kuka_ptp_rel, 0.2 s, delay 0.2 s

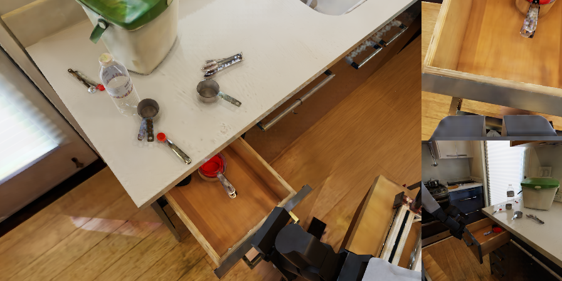R joints 16 106 33 15 1 5, 301 87 -80, 51 12 -85, 19 -98 -3, 0. Camera 370 238 615, 34 -30 -89, -64 -77 1

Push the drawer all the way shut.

PTP_REL {A1 -0.54, A2 2.12, A3 2.19, A4 2.29, A5 0.60, A6 0.21}
